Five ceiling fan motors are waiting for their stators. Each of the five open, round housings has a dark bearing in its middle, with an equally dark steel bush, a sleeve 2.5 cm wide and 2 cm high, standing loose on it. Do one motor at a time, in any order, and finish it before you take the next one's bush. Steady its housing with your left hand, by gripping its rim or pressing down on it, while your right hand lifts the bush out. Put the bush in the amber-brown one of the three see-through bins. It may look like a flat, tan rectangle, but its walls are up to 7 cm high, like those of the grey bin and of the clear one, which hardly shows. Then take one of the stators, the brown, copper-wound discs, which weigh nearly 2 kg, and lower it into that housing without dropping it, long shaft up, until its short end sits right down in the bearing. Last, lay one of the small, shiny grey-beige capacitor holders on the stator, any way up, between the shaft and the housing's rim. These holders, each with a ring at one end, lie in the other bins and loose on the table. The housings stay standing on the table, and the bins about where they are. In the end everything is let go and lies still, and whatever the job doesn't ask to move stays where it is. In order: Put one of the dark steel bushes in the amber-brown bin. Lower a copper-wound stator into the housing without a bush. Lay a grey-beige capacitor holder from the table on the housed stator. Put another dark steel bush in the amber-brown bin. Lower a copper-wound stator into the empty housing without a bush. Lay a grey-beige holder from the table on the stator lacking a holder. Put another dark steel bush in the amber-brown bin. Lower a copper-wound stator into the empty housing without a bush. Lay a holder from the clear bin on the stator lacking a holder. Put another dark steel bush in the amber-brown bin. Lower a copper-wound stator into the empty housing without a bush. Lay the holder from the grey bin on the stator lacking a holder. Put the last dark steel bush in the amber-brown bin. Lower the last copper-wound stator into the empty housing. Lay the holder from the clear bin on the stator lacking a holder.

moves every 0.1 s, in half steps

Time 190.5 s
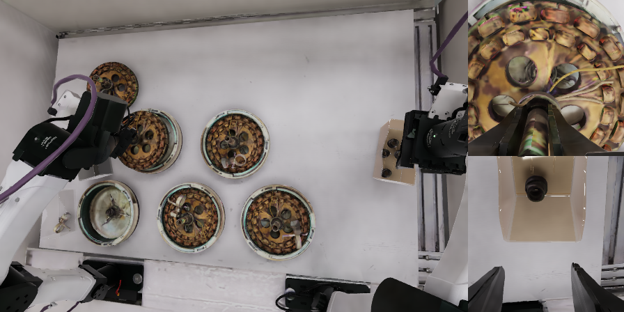C578 R569645260500600502598500482045 L406641278458582538563497577014

L504498542530496500490
L502492538528496500490
L502490534528496500490
L502492532526496500490
L502492532526496500490
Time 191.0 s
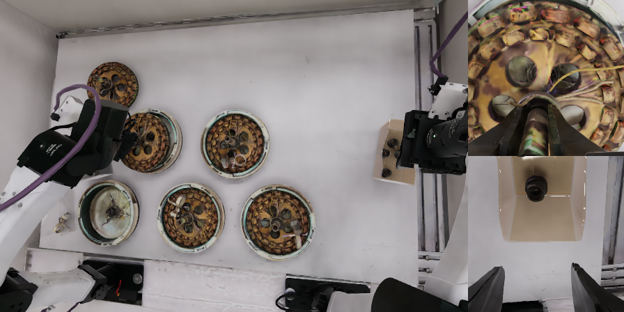C578 R569645260500600502598500482045 L405644277458581540563494577014

L502494532524496501490
L504494534524496501490
L504492538524494501490
L506490540524496501490
L507488544524494501490
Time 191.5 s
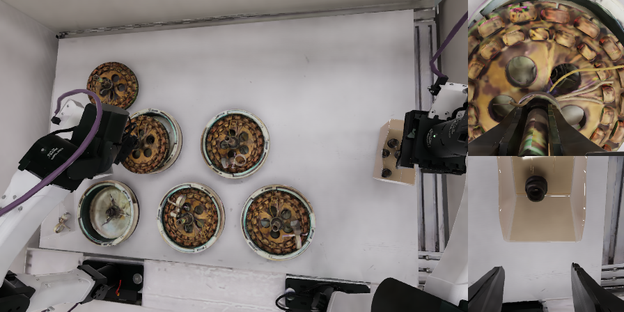C578 R569645260500600502598500482045 L405645276458581540563495577014

L506488542524496501490
L506488542524496501490
L504488542524496503490
L506488540524496501490
L504488536520496499490
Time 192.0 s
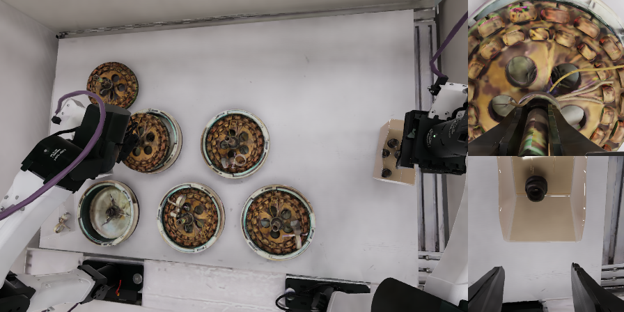C578 R569645260500600502598500482045 L405644277457580543563493577014

L506490532516496499490
L505490524512498497490
L505492518510498497490
L505494514506498498490
L503496510
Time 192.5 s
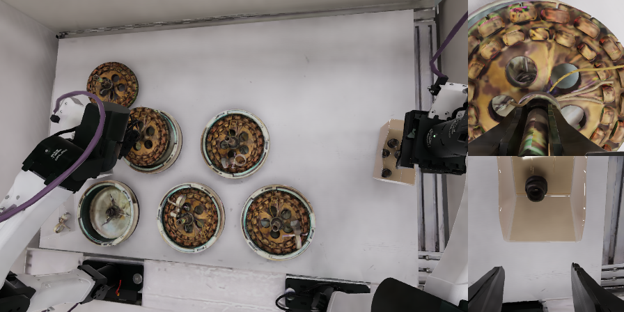C578 R569645260500600502598500482045 L405644280456577547562488577014

L502498506
L502498504
L502498504
L502498504
L502498504
L502498504
L502498504
L502498504
L502498504
L502498504
L502498504
L502500504
L504500502
L504506498500502500490
